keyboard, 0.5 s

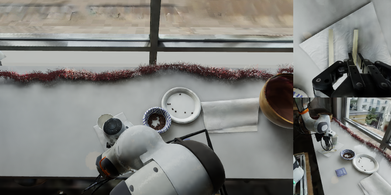R -122 1020 234, 0 100 -1, -100 0 -1, 18. Camera 1039, 0 89 46, 100 0 0

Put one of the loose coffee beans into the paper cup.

> d43 r39 w41 z13
